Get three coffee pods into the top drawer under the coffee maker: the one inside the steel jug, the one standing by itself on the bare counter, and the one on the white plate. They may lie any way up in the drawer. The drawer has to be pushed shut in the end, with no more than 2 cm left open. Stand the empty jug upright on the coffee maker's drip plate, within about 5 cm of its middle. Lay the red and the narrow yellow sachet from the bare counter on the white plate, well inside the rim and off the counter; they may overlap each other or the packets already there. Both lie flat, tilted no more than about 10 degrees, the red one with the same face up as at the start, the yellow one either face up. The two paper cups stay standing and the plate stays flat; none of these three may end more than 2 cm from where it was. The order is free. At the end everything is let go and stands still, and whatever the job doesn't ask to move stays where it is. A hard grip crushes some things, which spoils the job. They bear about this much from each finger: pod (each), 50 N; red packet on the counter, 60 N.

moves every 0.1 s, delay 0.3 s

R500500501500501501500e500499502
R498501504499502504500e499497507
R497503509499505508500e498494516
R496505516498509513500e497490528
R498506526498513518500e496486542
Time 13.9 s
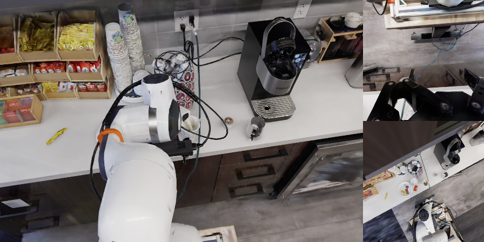C555 R489711354508597478400507494084e480607255

R503507538499516522500e497484556
R510509549500520525500e500483569
R519512559502523527500e505485579
R531515568504526527500e512489587
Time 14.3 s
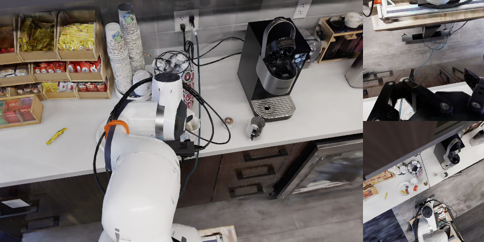C555 R487712356494597477400495503084e480605259

R546520574506529526500e520494593
R563525578509532525500e529502595
R581531577511535522500e537509595
R599538573512537519500e545518592
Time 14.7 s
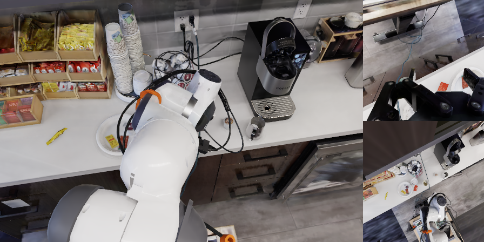C555 R491715369464592486409468526084e481602276

R616545564513538514500e552526586
R589536545509527508500e541523563
R597541535509527505500e545529557
R607544527510529503500e548534551
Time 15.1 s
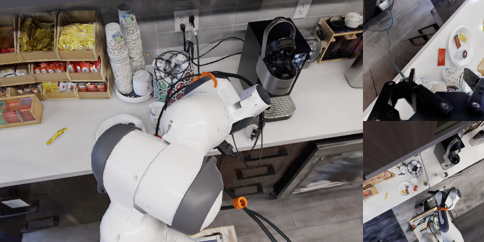C555 R512722388443581514434445551084e490603298

R627550519512534501500e555541548
R601541509509525500500e545534536
R605547497507524498500e547538532
R606549490506525496500e547541527
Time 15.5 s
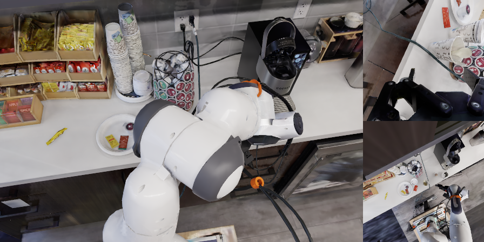C555 R541734397446574539456435563084e502610314

R613552482507527494500e549545523
R613554470506527492500e550547519
R603553464504524492500e546546514
R587546466502520492500e539541510
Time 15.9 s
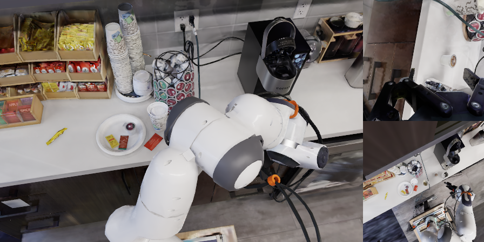C555 R571747394461571558474431567084e515619322

R568536474501515493500e530534507
R548524485501510495500e520525505
R530513496501505496500e512516504
R519505502501502497500
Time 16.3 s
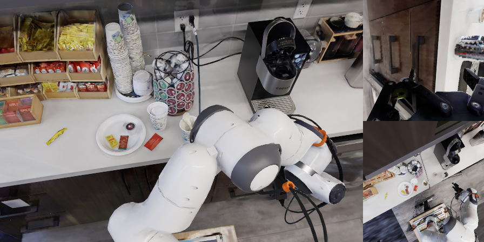C555 R598761381481570568488429570084e527630325

R513501504501501497500
R511499504501501497500
R510499503
R509500502
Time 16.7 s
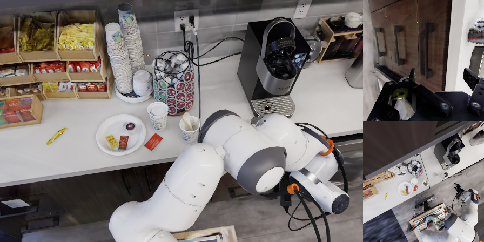C555 R605766378486571569490429570084e531635326

R508501501
R506502501
R503502500
R502501500
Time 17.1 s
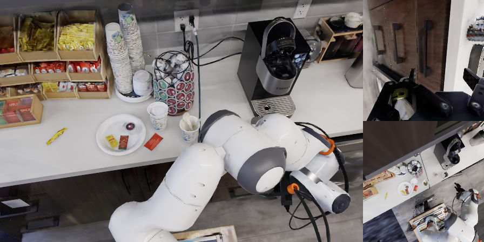C555 R607766379487570570490429570084e531635327

hold
hold
hold
hold
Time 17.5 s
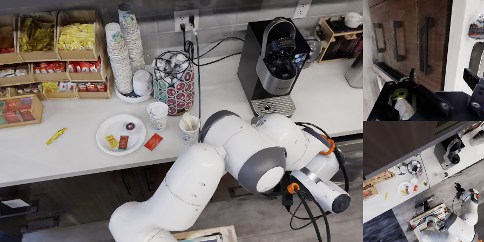C555 R608766379488571570489429570084e531636327

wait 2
R497511510500500500485
R495523518500500500485
R495527521500500500488
R495535524499500500479
R496539526499500500482
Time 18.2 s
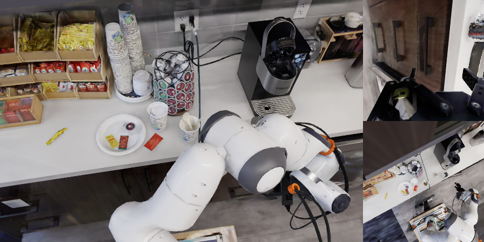C555 R608767380489570570489429569077e532637327

R497541528499500500481
R499532521499499500488
R499533523498499499484
R499533525498499499487
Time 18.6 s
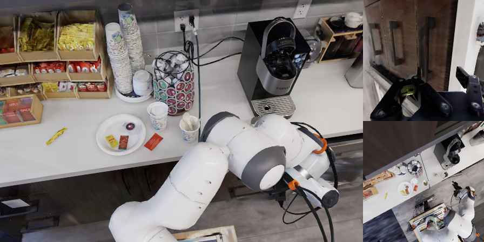C555 R606775387488570571490428569058e534642330

R499532525499500499489
R497535528499499499494
R497537529499499499495
R498535528498499499495
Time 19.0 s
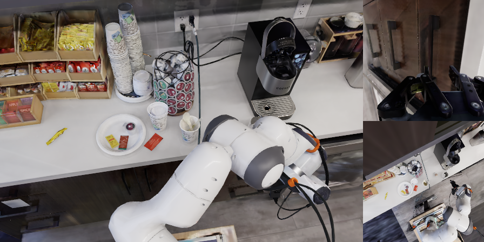C555 R604784394488570571490428569038e536650334

R499533527
R499529525
R500526524
R501518517
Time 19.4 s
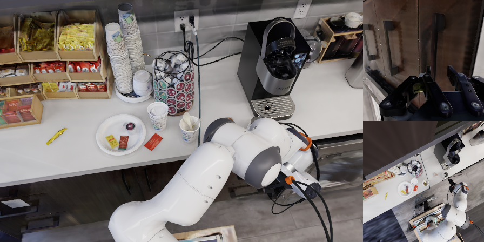C555 R603794401488569571490428569032e537658337

R502512511
R503506506498501500468
R503503503499501500468
R502502502499501500471
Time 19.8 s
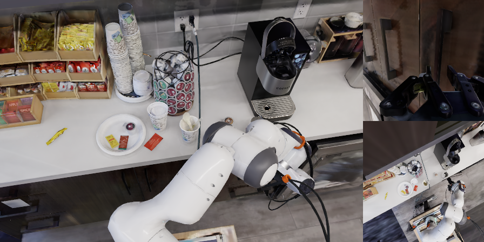C555 R602800407488570571489428569032e537664340

R501502502498501500481
R500501502499501500486
R500501502499501500486
R500501502499501500486
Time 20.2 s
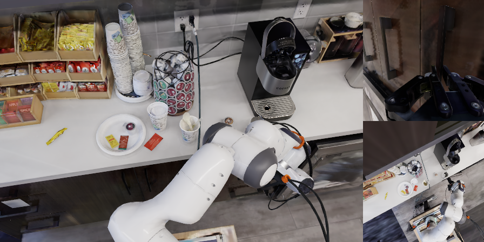C555 R602801407488570571489428569014e537666340

R500501502
R500501502
R500501502
R500501502
R503501488
R505501473
R506501466
R509501452
R511501440
R512501434
R512501431
R512501430
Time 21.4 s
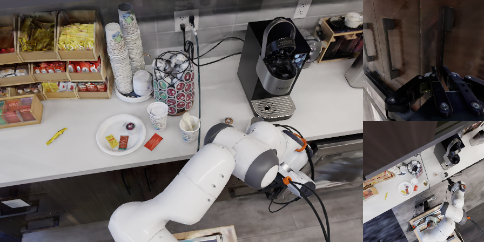C555 R603801403488569571490428568014e538665339

R512501432497500499490
R512501433497500499490
R512501434497500499490
R512501436497500499490
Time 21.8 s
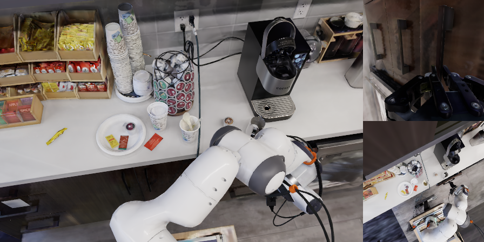C555 R605801389488568572490427568014e541663334

R512501436497500499490
R512501436497500499490
R512501438497500499490
R512501438497500499490
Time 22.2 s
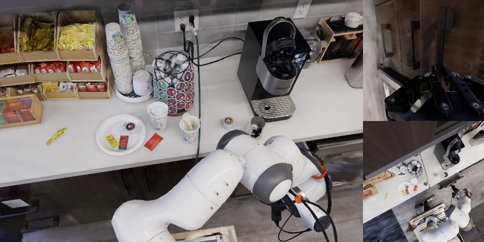C555 R607801374488568572490427568014e544661329

R512501439497500499490
R511501443497500499490
R510501453497500499490
R509501460497500499490
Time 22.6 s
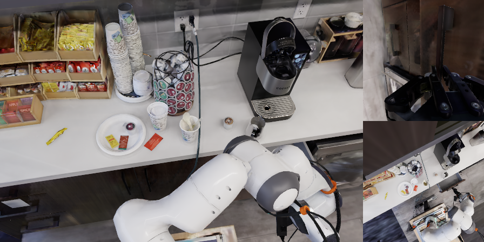C555 R610801359488568572490427568014e547660324

R508501467
R507501472
R507501475
R506501477
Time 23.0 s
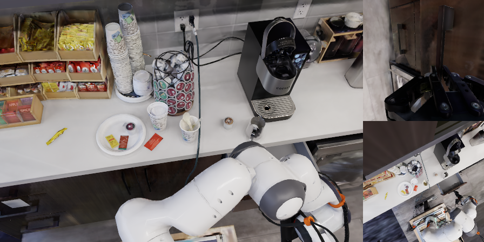C555 R612801347488569571490428568014e549660320

R506501478
R506501479
R506501479
R506501479
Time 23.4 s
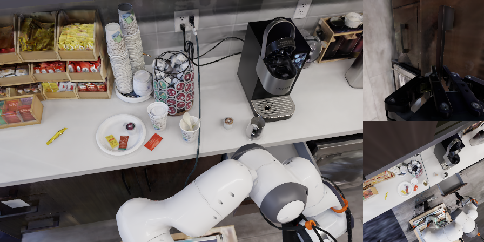C555 R612801343489569571490428569014e550660318

R506501481
R505501484
R505501487
R505501489
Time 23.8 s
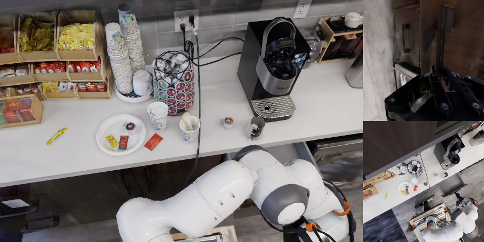C555 R613801340489570571490428569014e551660317

R504501490
R504501490
R504501490
R504501490
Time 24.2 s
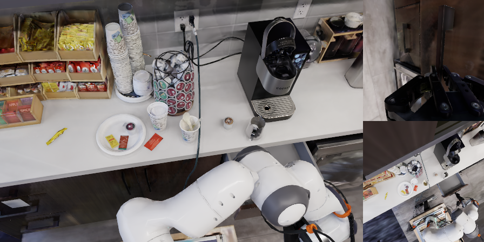C555 R613801339489570571490428569014e551660317

R504501490
R504501490
R504501491
R504501492
R504501493
R504501493
R504501493
R504501493
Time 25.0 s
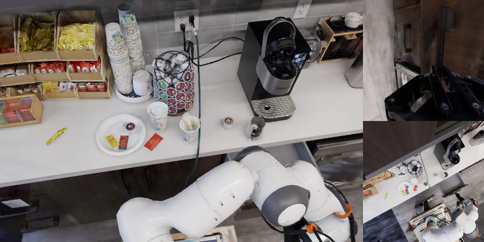C555 R613801338489570571490428569014e551660317

R504501493
R504501493
R504501493
R504501493
R504501493
R504501493
R504501493499499500518
R504501493499499500518
R504501493499499500518
R502501495499499501510
R498500499
R496499501
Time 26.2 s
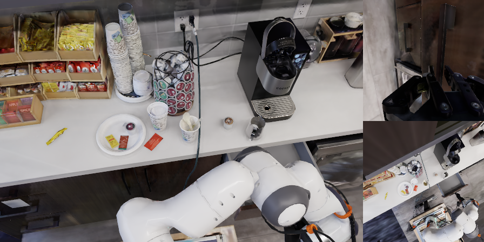C555 R614801338490570570490429569026e551661316

R495498502
R496498502
R496497503
R497497503
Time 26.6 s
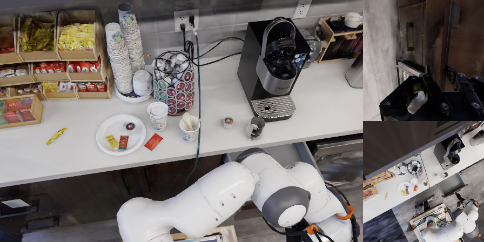C555 R615802336489571570489430570032e551662316

R498498503
R499498502
R501484490
R503470478
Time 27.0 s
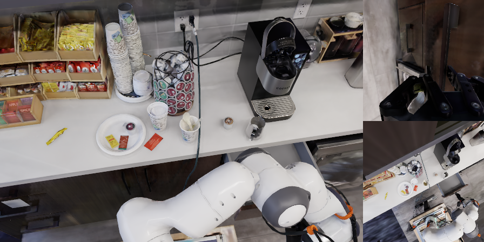C555 R614802336488571570490429570032e551662316

R502448477
R500429481
R489417495501501499506
R479413507501502499506
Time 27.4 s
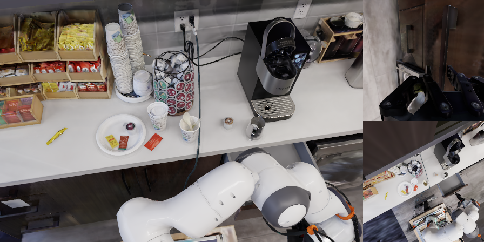C555 R615799334487571569489430570032e551660316

R476435511501502499514
R460446521501501500509
R448455525500500500508
R443464525498499498510
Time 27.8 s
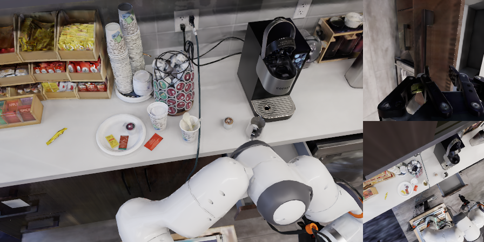C555 R616779331487571569489430570039e546647314

R445467524496498496510
R448469522496497495510
R459476514497497496500
R461478512496496495509
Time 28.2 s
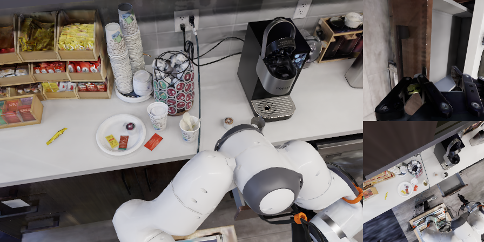C555 R606767339485570570488429569051e536634316

R461480512495495494509
R457479515495494493507
R464482512496495494500
R462481513496495494509
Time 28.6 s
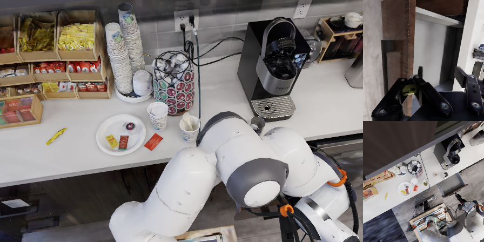C555 R594761346483573566482431571063e526624317

R460481513495494494509
R457480515495493494508
R464483512496495494500
R462483514496495494507
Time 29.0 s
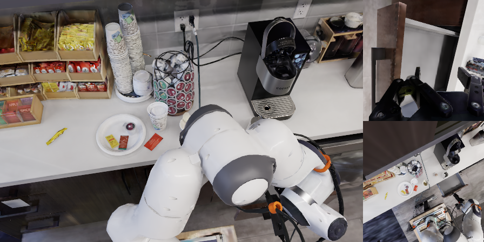C555 R585757352482576562474435572072e518617315

R460483514496495494506
R456483516495493494506
R463485513496495495500
R462484514496495494500
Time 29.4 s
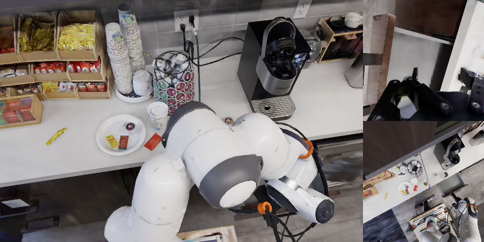C555 R576753357480579558466439572079e510612312

R461485514496494494500
R457484515496493493500
R464487512497495494500
R462486512497495494500
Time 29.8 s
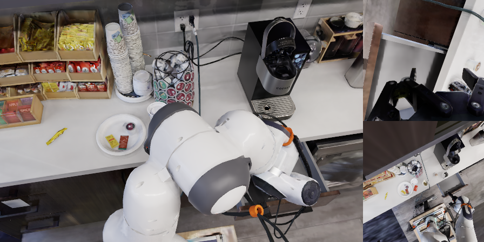C555 R566749364479583553459444572082e503608308

R461487512496494494500
R457486514495493493500
R465488511496494494500
R464488512497494494500
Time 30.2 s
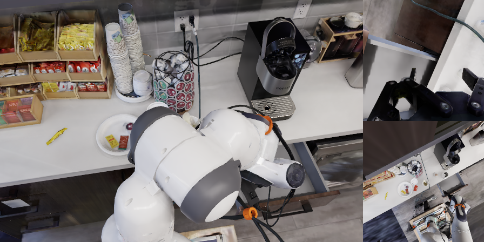C555 R556746370479585548451448571082e498605304

R463489512497494494500
R459489513496493493500
R466491510497495494500
R464489509497494494500
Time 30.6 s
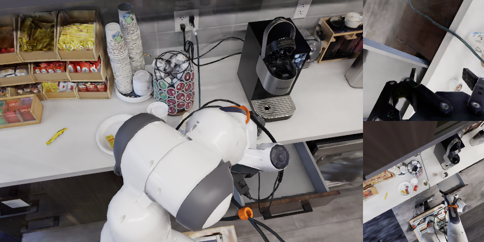C555 R546743376479588542444454569082e493603300

R462487507497494494500
R458485507497493493500
R466487505498495494500
R464488506498494494500
